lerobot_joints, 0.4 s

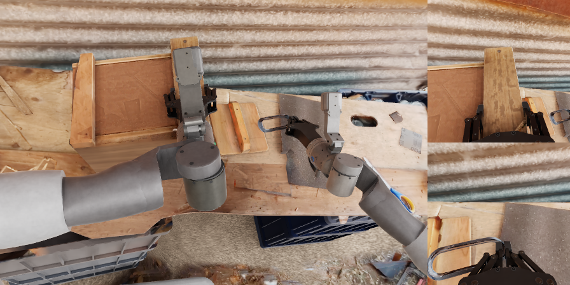R joints 40 64 -61 -103 87 19 -37, 562 -295 68, 81 2 -58, 4 -100 2, 4. L joints -91 35 84 -118 -129 -6 78, 508 38 270, 84 -13 -52, 3 -96 28, 56. Camera 144 201 871, 38 -29 -88, -10 -96 27
{"right_j1.pos": 40.2, "right_j2.pos": 63.7, "right_j3.pos": -60.8, "right_j4.pos": -102.5, "right_j5.pos": 87.2, "right_j6.pos": 18.9, "right_j7.pos": -36.7, "right_grip.pos": 5, "left_j1.pos": -91.2, "left_j2.pos": 34.9, "left_j3.pos": 84.2, "left_j4.pos": -117.7, "left_j5.pos": -128.7, "left_j6.pos": -6.3, "left_j7.pos": 78.5, "left_grip.pos": 77}

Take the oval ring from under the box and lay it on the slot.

{"right_j1.pos": 38.9, "right_j2.pos": 68.7, "right_j3.pos": -60.2, "right_j4.pos": -100.6, "right_j5.pos": 88.0, "right_j6.pos": 17.5, "right_j7.pos": -32.2, "right_grip.pos": 0, "left_j1.pos": -98.7, "left_j2.pos": 26.6, "left_j3.pos": 94.9, "left_j4.pos": -113.0, "left_j5.pos": -130.9, "left_j6.pos": -10.1, "left_j7.pos": 79.7, "left_grip.pos": 21}
